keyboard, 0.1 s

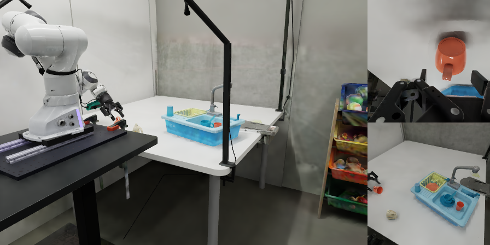R -385 405 1501, 60 73 -32, 48 -1 88, 75. Camera 468, 0 28 96, 100 0 0

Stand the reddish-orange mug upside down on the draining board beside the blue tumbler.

> a1 f4 x1
